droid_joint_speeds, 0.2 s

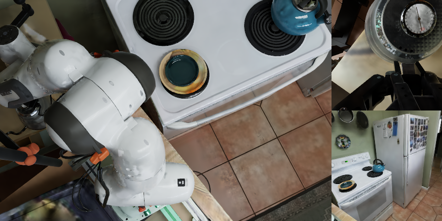R joints 52 17 44 -134 -3 143 75, -102 491 96, -20 -9 -98, -38 92 -1, 25. Camera 58 -16 1229, 12 15 -98, 77 -64 0

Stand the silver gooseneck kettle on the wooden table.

[0.05, 0.07, -0.05, 0.02, -0.06, 0.02, 0.05, 1.00]
